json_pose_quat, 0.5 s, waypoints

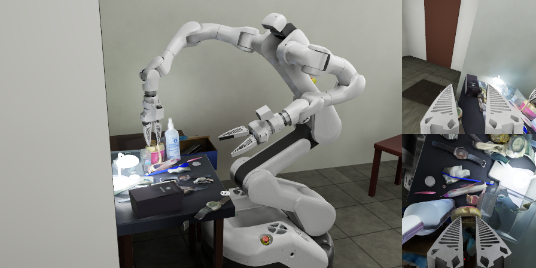R 526 -255 110, 0 1 -100, 97 23 0, 37. L 348 261 260, 94 -2 -34, 8 -96 27, 98. Camera 973 1691 877, -32 -88 -34, -94 34 0
{"right": {"position": [0.526, -0.255, 0.110], "rotation": [0.003, -0.622, -0.783, -0.001], "gripper": 0.037}, "left": {"position": [0.348, 0.261, 0.260], "rotation": [0.089, 0.810, 0.109, 0.569], "gripper": 0.098}}

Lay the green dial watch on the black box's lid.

{"right": {"position": [0.528, -0.221, 0.137], "rotation": [0.004, -0.626, -0.780, -0.001], "gripper": 0.047}, "left": {"position": [0.356, 0.260, 0.243], "rotation": [0.087, 0.834, -0.055, 0.542], "gripper": 0.072}}
